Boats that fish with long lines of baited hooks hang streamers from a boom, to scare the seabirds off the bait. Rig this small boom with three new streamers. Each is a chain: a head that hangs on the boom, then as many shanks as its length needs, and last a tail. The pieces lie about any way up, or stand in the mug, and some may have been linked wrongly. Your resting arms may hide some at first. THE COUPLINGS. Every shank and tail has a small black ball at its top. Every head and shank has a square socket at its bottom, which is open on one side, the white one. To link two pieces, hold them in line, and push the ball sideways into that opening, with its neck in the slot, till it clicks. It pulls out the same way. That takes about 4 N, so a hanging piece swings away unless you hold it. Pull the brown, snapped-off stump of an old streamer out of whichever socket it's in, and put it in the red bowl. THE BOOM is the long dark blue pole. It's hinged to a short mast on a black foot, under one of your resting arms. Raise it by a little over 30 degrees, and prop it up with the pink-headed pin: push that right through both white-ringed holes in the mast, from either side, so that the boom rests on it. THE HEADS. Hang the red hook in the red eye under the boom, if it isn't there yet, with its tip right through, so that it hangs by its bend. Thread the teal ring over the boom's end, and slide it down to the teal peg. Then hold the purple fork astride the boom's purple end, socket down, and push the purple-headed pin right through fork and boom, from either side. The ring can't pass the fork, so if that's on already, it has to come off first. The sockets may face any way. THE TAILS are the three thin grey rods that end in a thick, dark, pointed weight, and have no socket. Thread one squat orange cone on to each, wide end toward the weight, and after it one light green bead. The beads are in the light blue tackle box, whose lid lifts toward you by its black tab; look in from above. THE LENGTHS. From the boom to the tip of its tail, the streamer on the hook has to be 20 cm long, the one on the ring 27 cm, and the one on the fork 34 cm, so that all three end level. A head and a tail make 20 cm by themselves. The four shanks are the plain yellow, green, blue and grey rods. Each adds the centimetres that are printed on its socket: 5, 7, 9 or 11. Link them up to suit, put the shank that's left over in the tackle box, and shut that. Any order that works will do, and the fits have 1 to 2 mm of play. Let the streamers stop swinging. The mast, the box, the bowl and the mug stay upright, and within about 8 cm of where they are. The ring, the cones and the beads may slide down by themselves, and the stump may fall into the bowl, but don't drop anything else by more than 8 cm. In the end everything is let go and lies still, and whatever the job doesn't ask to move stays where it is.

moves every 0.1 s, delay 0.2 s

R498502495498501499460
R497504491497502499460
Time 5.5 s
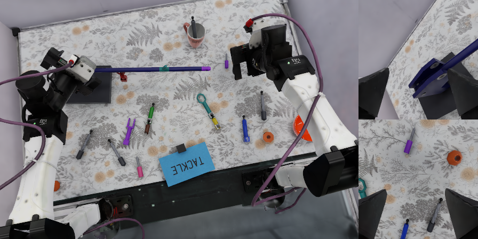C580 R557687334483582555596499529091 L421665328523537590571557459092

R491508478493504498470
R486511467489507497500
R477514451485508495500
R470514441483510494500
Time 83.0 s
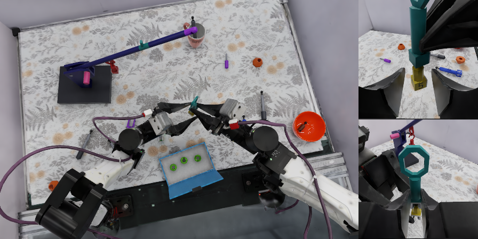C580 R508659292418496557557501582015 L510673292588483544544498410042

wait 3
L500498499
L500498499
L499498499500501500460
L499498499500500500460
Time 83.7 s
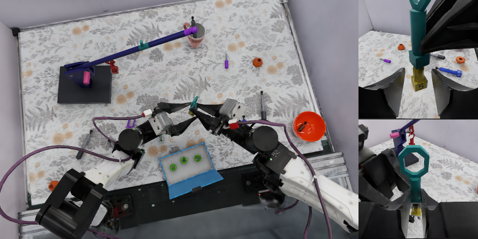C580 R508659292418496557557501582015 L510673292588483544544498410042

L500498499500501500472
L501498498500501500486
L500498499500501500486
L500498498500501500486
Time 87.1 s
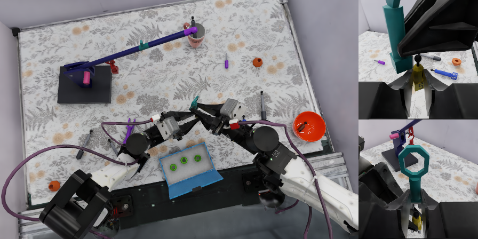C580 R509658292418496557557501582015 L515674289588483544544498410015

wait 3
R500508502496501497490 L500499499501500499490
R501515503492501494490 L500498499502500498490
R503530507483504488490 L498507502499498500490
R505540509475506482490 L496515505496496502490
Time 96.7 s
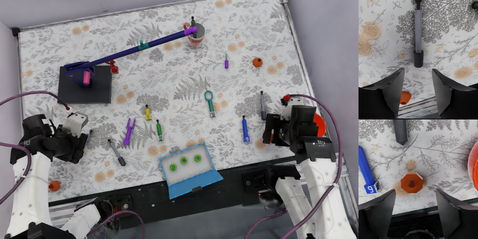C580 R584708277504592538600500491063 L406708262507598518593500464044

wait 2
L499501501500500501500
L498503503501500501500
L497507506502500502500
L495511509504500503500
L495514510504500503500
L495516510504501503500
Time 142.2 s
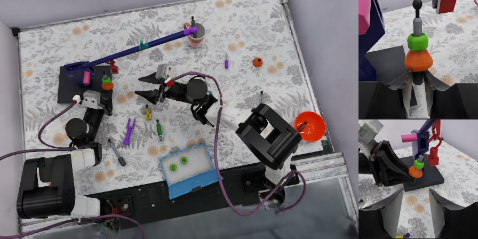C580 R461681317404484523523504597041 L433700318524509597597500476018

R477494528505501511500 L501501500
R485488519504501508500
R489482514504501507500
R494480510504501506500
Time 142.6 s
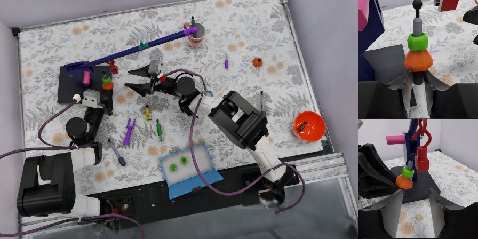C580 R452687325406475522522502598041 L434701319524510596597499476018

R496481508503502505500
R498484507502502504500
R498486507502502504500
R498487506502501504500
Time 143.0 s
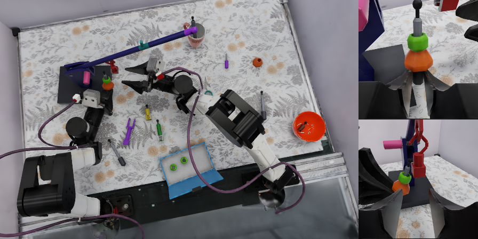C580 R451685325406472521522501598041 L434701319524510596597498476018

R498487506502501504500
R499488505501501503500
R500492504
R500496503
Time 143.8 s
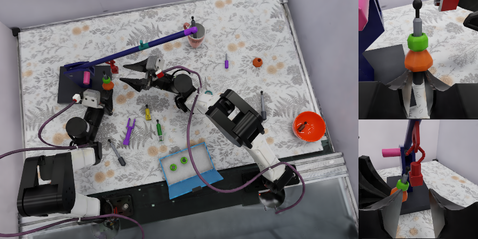C580 R451682327408469522523500597041 L434701319524510596597498476018

hold
R499501502
R497503503499501499500
R492503505498501498500
R487505506497501497500
R483505505497501496500
R482506503497500496500
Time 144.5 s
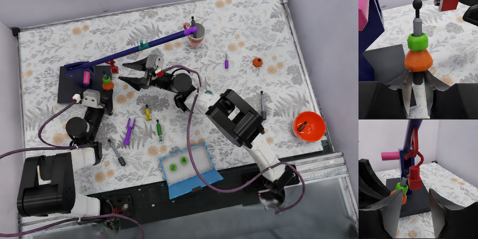C580 R450680328408467522523500597041 L434701319524510596597498476018

R483506499498499497500
R484506496499499498500
R488508495
R492510496
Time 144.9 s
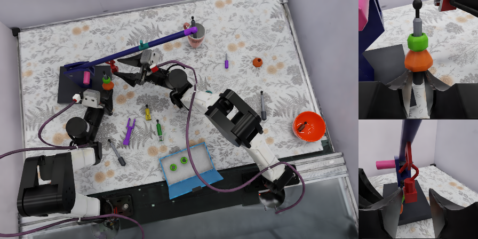C580 R446677330408467522524500597041 L434701319524510596597498476018

R494511497499499497500
R495510498
R495510498
R496510497
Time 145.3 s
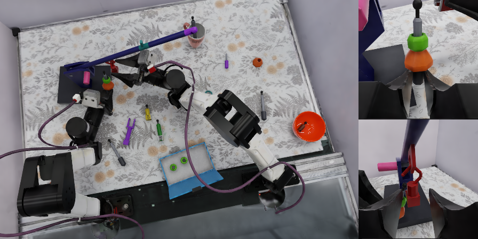C580 R445677329408467522523500597041 L434701319524510596597498476018

R497507497
R498503497
hold
hold
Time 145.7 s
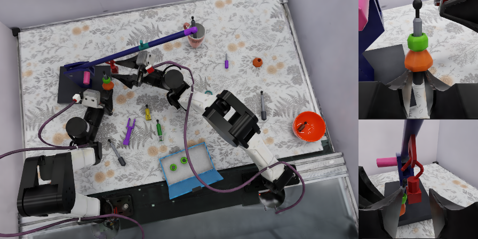C580 R444680329408469522523501597041 L434701319524510596597498476018

hold
R500499500500500500460
R500499500500500500460
R500499500500500500472
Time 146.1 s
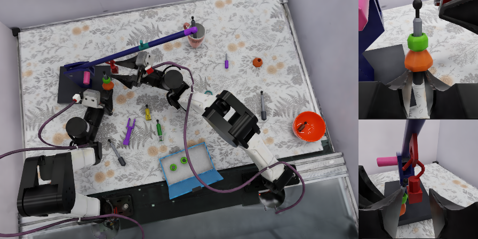C580 R444680329407469522523501597028 L434701319524510596597498476018

R501502500499500500478
R501501500499500500478
R501501500499500500478
hold
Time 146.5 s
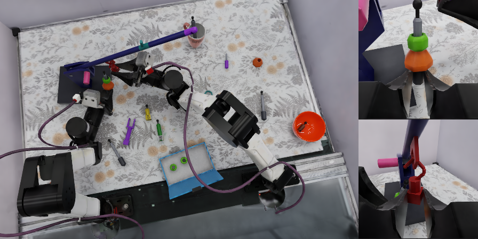C580 R444679329408469522523500597023 L434701319524510596597498476018

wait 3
R500500500498500501490
R500498500496500502490
R500497500492500504490
R499496500488501506490
R499495499486501508490
R498495499485502509490
R499496498484502510490
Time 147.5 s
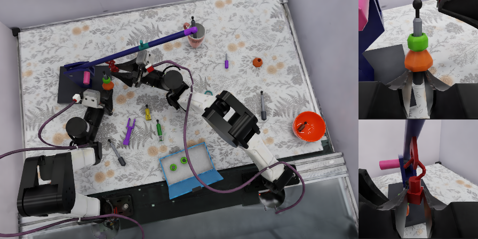C580 R443679328408468523522509597023 L434701319524510596597498476018

R499498498484502510490
R499499497486501509490
R500501496488501507490
R500502496492501505490
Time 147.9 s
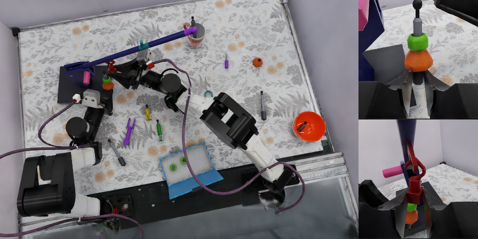C580 R442678327411465529521524595023 L434701319524510596597498476018

R500504496494501503490
R501504497497501502490
R501504497
R501504498
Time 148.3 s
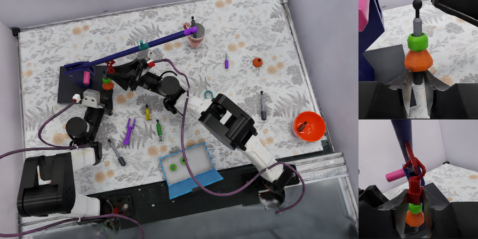C580 R441677326412464531521531593023 L434701319524510596597498476018

R502504498
R502504498
R502504498
R501504498
R500502499
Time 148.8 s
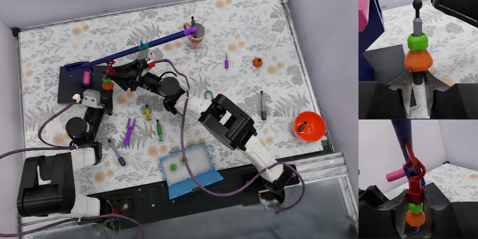C580 R441678326412464532521532593023 L434701319524510596597498476018

R500501499
R500501500
hold
hold
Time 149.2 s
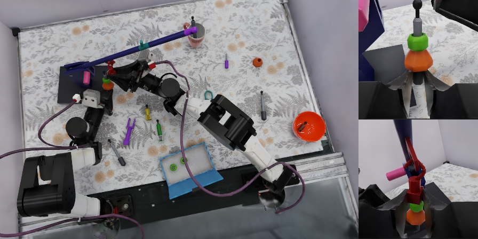C580 R441678325413464532521532592023 L434701319524510596597498476018

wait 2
L501500500
L502500501499499500490
L503499501
L506498501
L508497501500498500490
L510498501
L510499500500499500490
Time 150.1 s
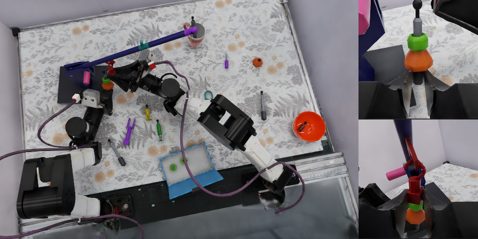C580 R442678325413464532521532592023 L434700318524510596597498476018

L507501499
L505502498
L503502498
L502503498
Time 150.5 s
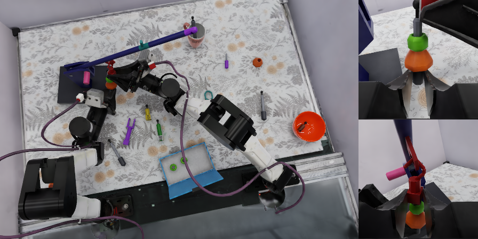C580 R442678325413464532521532592023 L437699319525510596597499475018

L501503497
L502503497
L502503497
L502503497
L502503497
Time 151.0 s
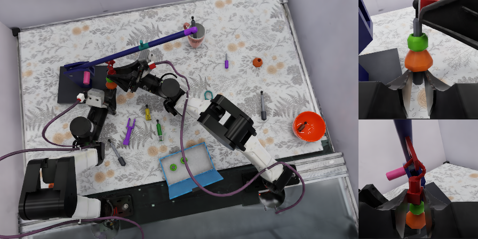C580 R442678325413464532521532592023 L437699319524510597597499476018

L501503497
L501502498
hold
hold
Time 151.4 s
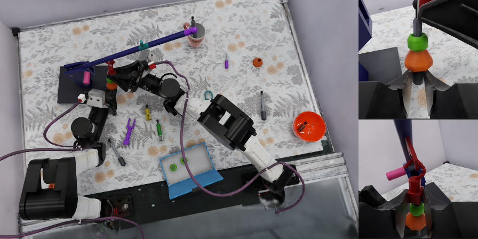C580 R442678325413464532521532592023 L437700318523510597597499477018

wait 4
L501499499501499500490
L502499499
L505499498
L506498497501498500490
L508499496
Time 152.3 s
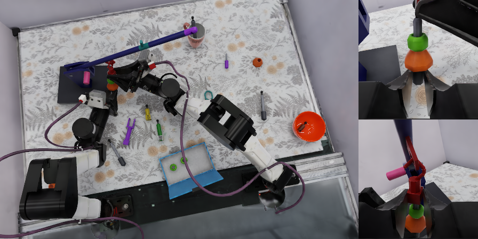C580 R441678325413464532521532592023 L438700318522511597598499478018

L511499495501501500490
L512499495
R500499500500500500482 L512498496501504501490
R500499500500500500482 L512498496501504501490
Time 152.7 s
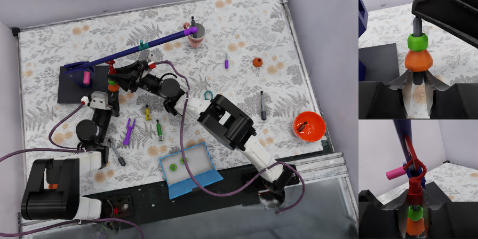C580 R441679325413464532521533592019 L439701317519511598598498481017

R500499500500500500482 L512498496501505501490
L511499497500506501490
L510500497500507501490
L509500498500507501490
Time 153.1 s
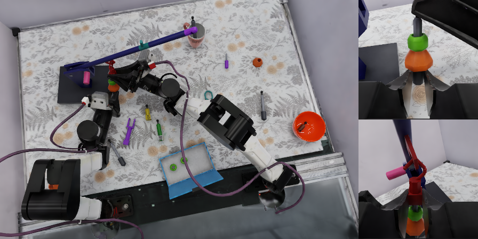C580 R441679325413464532521533592019 L439701317517511598598498483017

L508500499500507501490
L506499500500506501490
L504498501500506501490
L506498501500506501490
L507498501500507501490
L507498501500506501490
L507498501501506501490
L507498501501506501490
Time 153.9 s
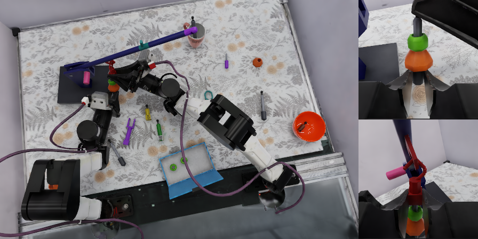C580 R441679325413464532521533592019 L439701316518511598598498482017

L507498501501506501490
L507498501501506501490
L507498501500505501490
L506498501500504501490
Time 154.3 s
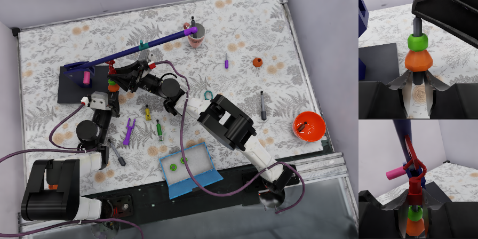C580 R441679325413464532521533592019 L439701316519511598598498481017

L504498501501503501490
L503499501
hold
L495499503501496501490
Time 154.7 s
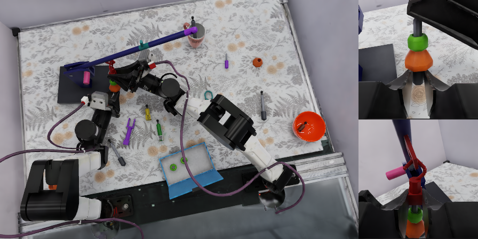C580 R441679325413464532521533592019 L441701316524511596597498476017

L494500503500496501490
L494500502500496501490
L495500502500496500490
L495501501500497500490
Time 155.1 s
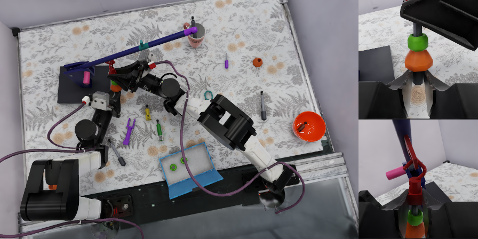C580 R441679325413464532521533592019 L441700317526510596597499474017

L496501501
L496501500
L496501500
L496501500
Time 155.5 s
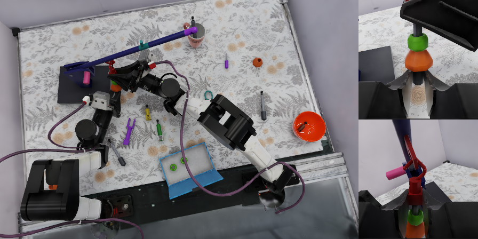C580 R442679325413464532521533592019 L441700317525510596597499475018

L497501500
L498501500
hold
L500500500
L500499500501501500490
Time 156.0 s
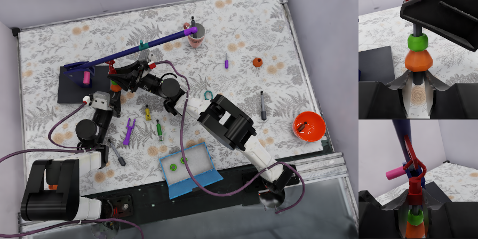C580 R442679325413464532521533592019 L441700317524510596597499476018

L500500499
L500501499
L499504498
L499507498499500500490
L499507497
L499506497
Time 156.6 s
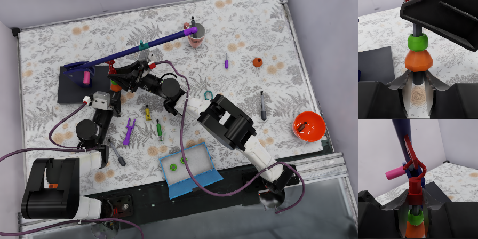C580 R442679326413464533521533592019 L441700317524509597597500475018

L499506497
L499507497
L499506497
L499506497
L499506497
L499506497
L499506497
L499506497
L499505497
L500504498
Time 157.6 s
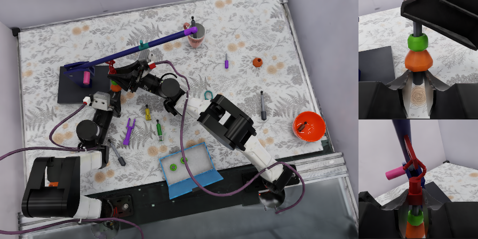C580 R442679326413464533521532592019 L441701317524509597597500476018

L500504498
L501504499
L501504499
L500504499
L500503499
L500503499
L500503499
L500503499
L500503499
L500503499
L500503499
L500503499
L500503499
L501503499499500500534
R500500500 L502502499499501500534
R501500500 L501500499500500500531
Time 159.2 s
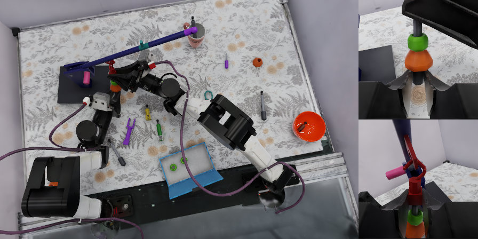C580 R441679325413464532521532592019 L441701316524510597597499476019

R501500501 L501491503504500500500
L501484503506501500500
L500480503508501500500
R501501501504500499490 L500481497507501500500
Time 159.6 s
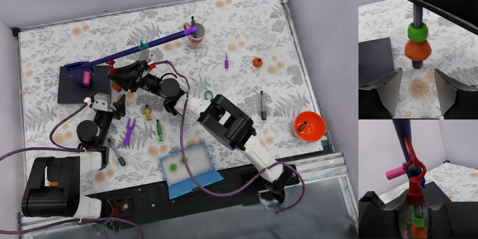C580 R441679325413464532521532592019 L440704315524514596597498476051

R501501501507500498490 L501482491506502500500
R501502501512500496490 L499485482503501499514
R501502502517500495490 L496486476500500499514
R501502503521499494490 L491494468492497497510
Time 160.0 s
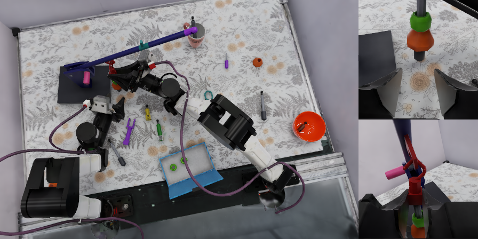C580 R442679326412464532521531593019 L439706312523517596597497478052

R501503504523499493490 L487503463485495496500
R501502505521499495490 L484507458481492495500
R501502506519499496490 L482512453477490493500
R501501506514500498522 L482512450476488492500
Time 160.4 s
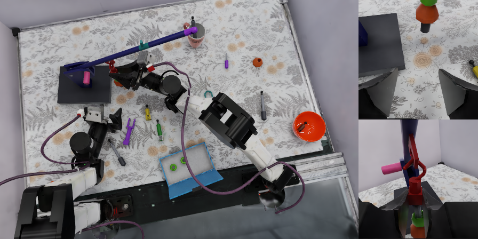C580 R442679327410466526523514596019 L434706300517528595599494484064

R501501507511500500522 L480510449475486491500
R501502506507501501521 L478510446475485491500
R501502507505501501500 L477510444474484491500
R503504507504502501500 L474506442473483491500
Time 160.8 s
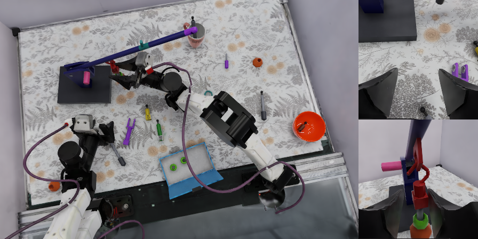C580 R442678327409465521521504598039 L427706285507545589599487498064

R503505507503502501500 L472500442474483491500
R505504507504502502500 L466497439474482493500
R506503506504501502500 L463496437474483495500
R512502503504501503500 L457496436473481496500
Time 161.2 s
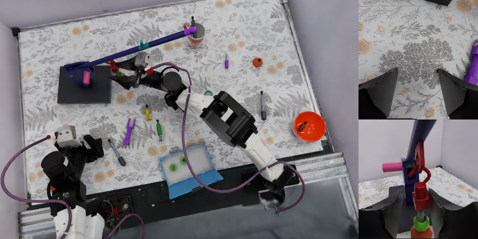C580 R442678327408465520521503598039 L414707267491565576595483526064

R517498500504501504500 L450495436474480498500
R528504498501503502500 L447497439475479498500
R537512497497506498500 L444499441475478499500
R551516498489510492500 L451499452479481500500
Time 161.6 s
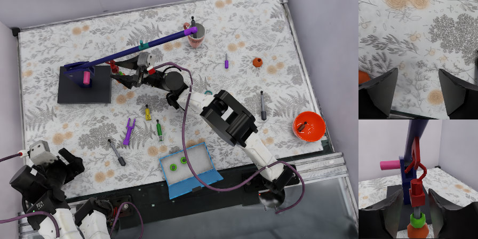C580 R445681328409465521521502598039 L398707246477584550582489556064

R560507500485514489500 L455497462484484501500
R573503498480518485500 L466495476490490502500
R581511496474521479500 L472492486495493503500
R590526488469523474500 L479489495498497504500
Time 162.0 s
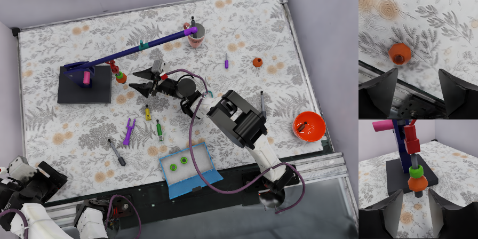C580 R461692325407485533531514594039 L388711231478594526567496574064

R595538481465523470500 L483489500499499505500
R599542475465522469500 L486489502500500505500
R601543470464521469500 L487489503501501506500
R600541467465521470500 L487489504501501505500
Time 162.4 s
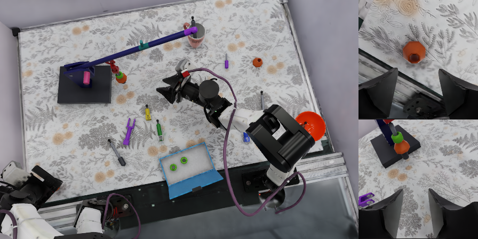C580 R488696319416520550554528579039 L386711229478595523565497576064

R599540463466520471500 L487489504501501505500
R598539461466519471500 L488490504501500505500
R598538459466519470500 L492494503501500504500
R599534459466519470500 L496498502
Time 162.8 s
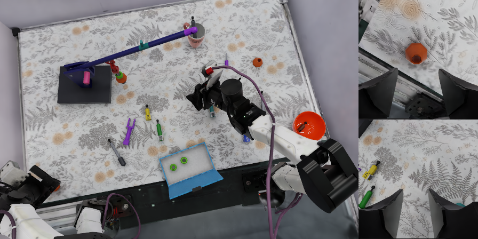C580 R516700312435552555575532558039 L384709229475594523565499576064

R597528460467518470500 L497498502
R596518466470517471500 L497498502
R594509471473516471500 L498498502
R589506476475516473500 L498499502
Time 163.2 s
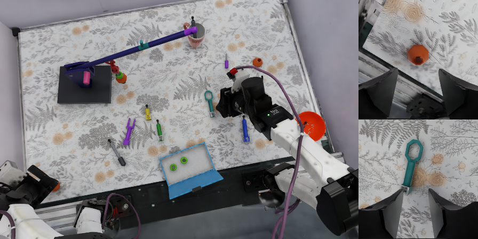C580 R544707304463581545592525531039 L383709229475594523565499576064

R583505480477515475500 L499499501
R569507485480513480500
R557508489483511484500
R540506493488508489500
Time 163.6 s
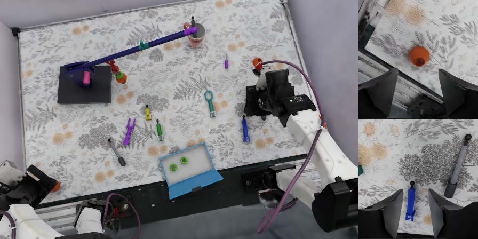C580 R569707300489594531599508508039 L383708229473593524565500576064

R528503499492506493500
R516502501496503495500
R510501500497501497500
R506501499498500497500
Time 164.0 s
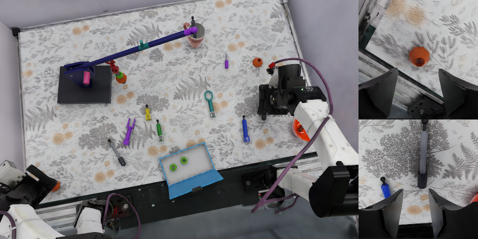C580 R578708299498597523600502500039 L382708229473593524565500576064

R505501499498500498500
R505501500
R505501500
R505501500
R503501499
hold
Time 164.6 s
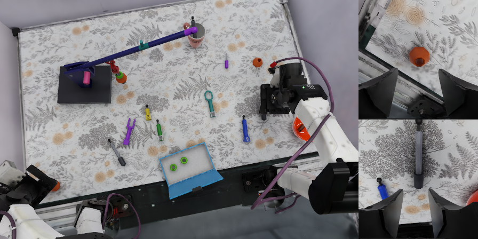C580 R580709299500598522600501500039 L382708229473593524565500576064

hold
hold
hold
R500501502 L499502501
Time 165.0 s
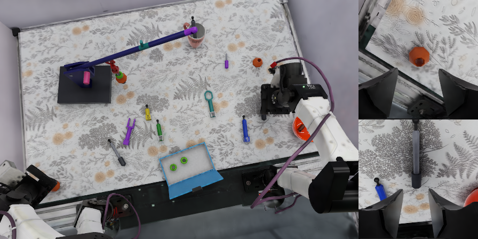C580 R580709299500598521600500500039 L382708229473593524565500576064

R500502504502500500500 L497502502500500501500
R500506507503500500500 L495506503501500502500
R500510510505501500500 L492510504501500503500
R500516510505501500500 L494516503
R499521507503501500500 L495519503
R500525499 L498519502
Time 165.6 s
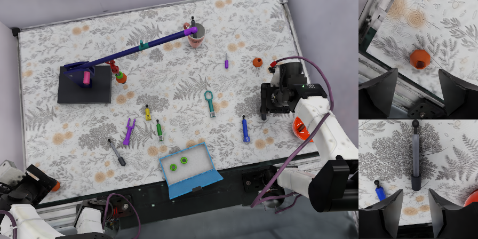C580 R580709301501597524600499500039 L381710230471593524565501576064

R500525495499500500500 L499518501500500500500
R499521493499500500500 L500515500500500499500
R499518494498500500500 L501513500499499498500
R499514494 L502510500
